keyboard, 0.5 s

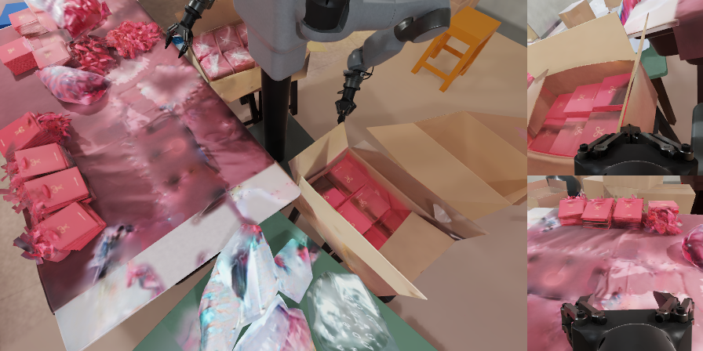R -412 792 979, -56 56 -61, -74 0 67, 89. L 313 987 712, -26 58 -77, -75 39 54, 0. Camera 1284, -2 90 44, 100 2 0

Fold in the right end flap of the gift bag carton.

L> d37 r20 s48 q7 l1
